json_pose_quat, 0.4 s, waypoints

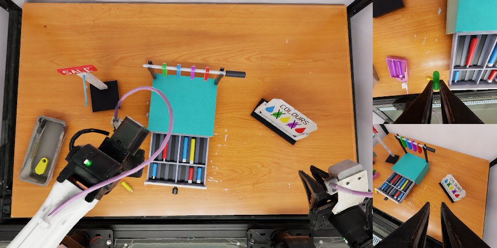R 235 -262 281, 65 25 -72, 35 -94 0, 18. L 255 138 126, 0 0 -100, -10 -99 0, 10. Camera 298 -3 755, 8 -2 -100, 0 -100 2
{"right": {"position": [0.235, -0.262, 0.281], "rotation": [0.068, -0.912, -0.165, -0.369], "gripper": 0.018}, "left": {"position": [0.255, 0.138, 0.126], "rotation": [0.001, 0.999, -0.052, -0.001], "gripper": 0.010}}

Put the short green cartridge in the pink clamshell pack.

{"right": {"rotation": [0.068, -0.912, -0.166, -0.370]}, "left": {"position": [0.237, 0.264, 0.099], "rotation": [-0.002, 0.991, -0.133, -0.004], "gripper": 0.005}}
